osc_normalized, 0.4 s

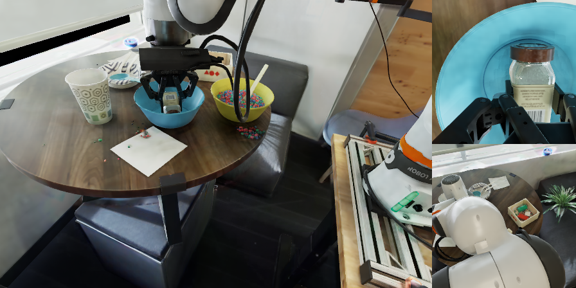R 611 87 34, -1 -1 -100, 81 58 -1, 43. Camera 342 534 359, 22 -73 -65, -93 -36 9

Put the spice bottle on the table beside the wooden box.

[-0.001, -0.001, 0.136, 0.000, 0.000, 0.000, 0.94]
